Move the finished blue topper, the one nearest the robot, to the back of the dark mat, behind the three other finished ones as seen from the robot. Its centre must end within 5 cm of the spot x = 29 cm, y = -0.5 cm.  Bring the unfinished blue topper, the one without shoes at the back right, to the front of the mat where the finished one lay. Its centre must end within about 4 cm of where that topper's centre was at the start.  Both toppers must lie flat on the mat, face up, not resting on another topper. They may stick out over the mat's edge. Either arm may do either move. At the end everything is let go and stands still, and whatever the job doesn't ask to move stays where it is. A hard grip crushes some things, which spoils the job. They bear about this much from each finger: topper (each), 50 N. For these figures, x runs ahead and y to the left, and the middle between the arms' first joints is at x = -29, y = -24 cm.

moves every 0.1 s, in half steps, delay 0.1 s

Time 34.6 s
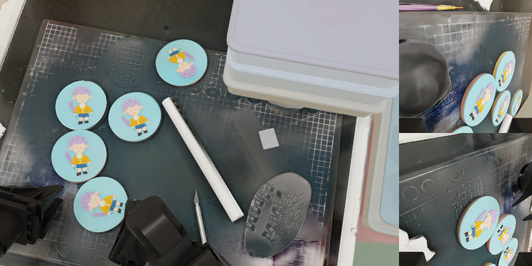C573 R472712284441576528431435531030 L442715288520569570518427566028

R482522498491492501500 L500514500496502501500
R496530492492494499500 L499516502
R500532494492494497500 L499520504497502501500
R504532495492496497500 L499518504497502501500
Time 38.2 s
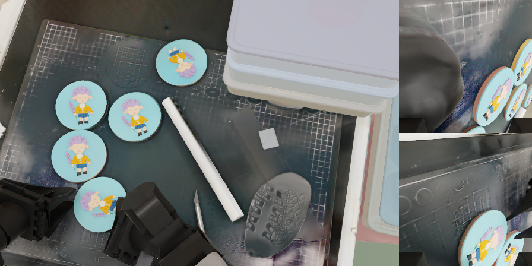C573 R469720284439577518429436530030 L446721288533572561520432570028

R506500500 L532496486497510489500
R504500499 L530498487497508491500
R504500499 L532496486497510489500
R504500499 L537496483496510488500
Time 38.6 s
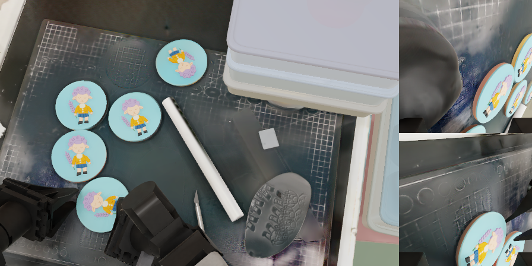C573 R469720284439577518429437530029 L447721288534572560521431570028

L542496482496512486500
L542496482496512486500
L540496482496512486500
L540494482496512486500
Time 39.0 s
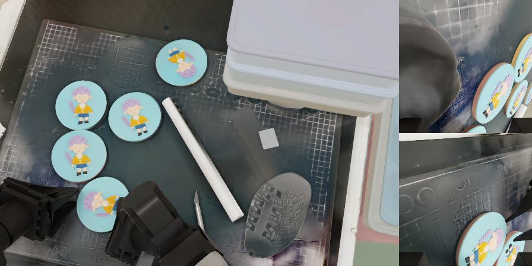C573 R469720284439577518429437530029 L447721288534572560521432570028

L540494482496512486500
L540494482497512484500
L538494481497512484500
L539494479495512484500
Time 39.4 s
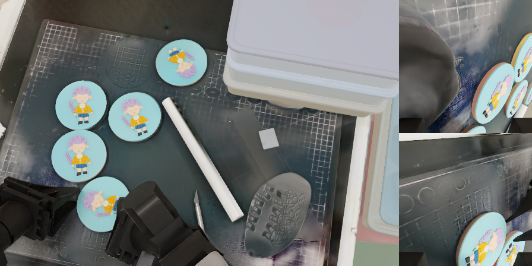C573 R469720284439577518429437531029 L447721288533572560522432570028

L538494481497510484500
L538494481497510484500
L538496481495510484500
L538496481495510484500
L538494481497510484500
L536494480497512484500
R500500500 L500500500500500500500
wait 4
L502496501498502499500
L502494501
L504492501496502499500
L504492501
L503492503
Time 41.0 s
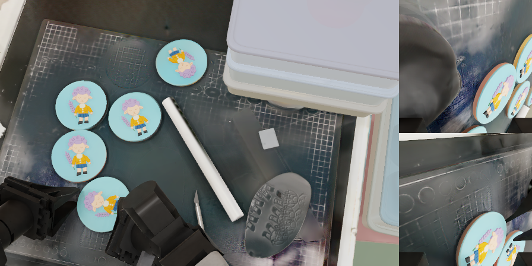C573 R469720284439577518429437531029 L447721288533574558522434572028

L503492503
L503492503
L503494503
L504494501
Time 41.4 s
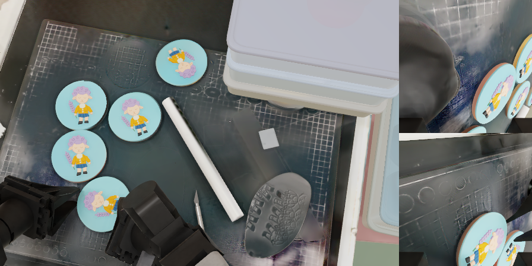C573 R469720284439577518429437531029 L447720288533574558522434572028

L502496501
L502496501
L503496499
hold
hold
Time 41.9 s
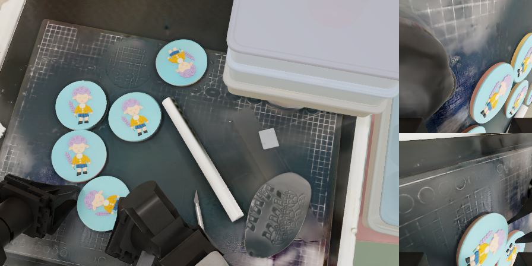C573 R469720284439577518429437531029 L447720288533574559522433571028

hold
L508498496501502498500
L514498496499504496500
L519500494497504495500
L523498493497506495500
L528500491497506495500
L533500490496508492500
L532498487496508492500
L529498489497506491500
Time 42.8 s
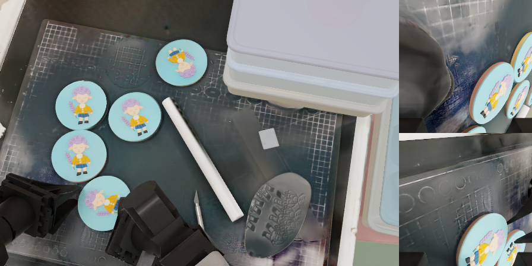C573 R470720284439577518429437531029 L448720289532575558524434571028

L529498489497506491500
L530496487496506488500
L528496486496506488500
L528496486497506489500
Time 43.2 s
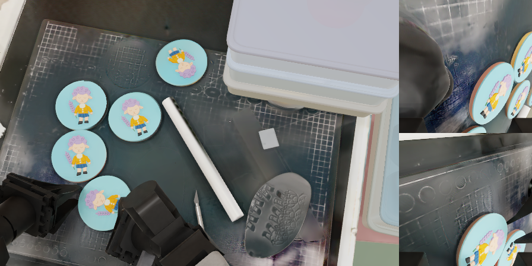C573 R470720284439577518429437532029 L448720289532575558524434571028

L527496488497506489500
L525496487497506489500
R496500501 L523496487497506489500
R496500501 L523496487497506491500
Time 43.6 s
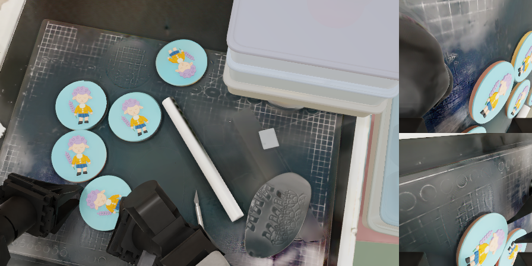C573 R470720284440578518429438532029 L448720289532575558524435572028

R496500501 L523496487497506491500
R496500501 L523496489497506491500
R494500500 L523496489497506491500
R496500501 L523496489499508489500
R496500501 L523496489499508489500
R494500500 L523496487497508491500
R494500500 L523496487497508489500
R494500500 L523496489499508489500
R496500501 L523500487497508489500
R496500501 L525504487497508489500
R496498501 L526504486497510489500
R494496500 L528502486496510486500
R496492501 L528496486494512487500
R494486500 L528490486492514487500
R492480499 L527482488489514488500
R489474501 L525478494491516489500
R485468501503494503500 L522478499494514492500
